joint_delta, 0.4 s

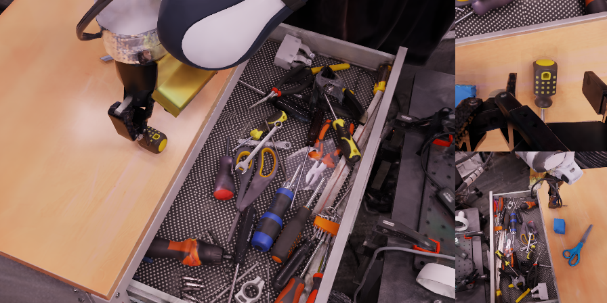R joints -10 19 28 -113 -11 129 36, 576 169 68, -1 0 -100, 21 98 -1, 61. Camera 313 591 713, 19 -53 -83, -94 -34 0

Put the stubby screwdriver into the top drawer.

R514558478520470540514499
